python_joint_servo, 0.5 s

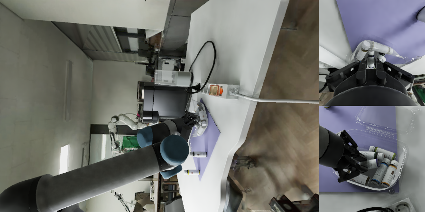R joints -213 -60 131 -189 -69 152, 572 -105 43, 56 7 -83, -2 100 7, 22. Camera -27 -500 283, 87 48 -9, -6 -8 -99
arm.servo_j([-3.717, -1.043, 2.281, -3.290, -1.203, 2.658])
arm.gripper.move(0.022)

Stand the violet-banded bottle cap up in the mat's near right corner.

arm.servo_j([-3.742, -1.179, 2.316, -3.181, -1.192, 2.635])
arm.gripper.move(0.000)
